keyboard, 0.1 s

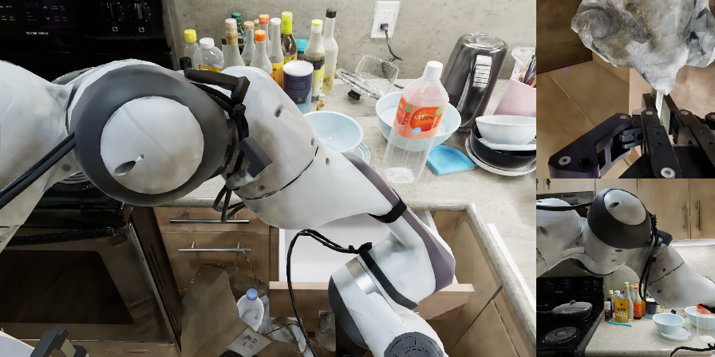R 245 737 378, 20 79 58, 1 -59 81, 13. Camera 655, 0 68 73, 100 0 0

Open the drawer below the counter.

> s8 z12
